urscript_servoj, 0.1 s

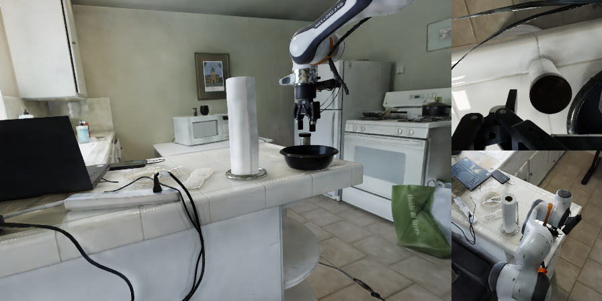R joints 0 19 -19 -96 7 114 -74, 618 -183 418, -2 1 -100, -80 61 3, 82. Camera 243 692 539, 65 -73 -19, -75 -66 -7
servoj([0.0002, 0.3376, -0.3295, -1.6813, 0.1144, 1.9879, -1.2920])
rq_move(15)

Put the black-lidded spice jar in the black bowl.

servoj([-0.0001, 0.3630, -0.3257, -1.7243, 0.1253, 2.0777, -1.3017])
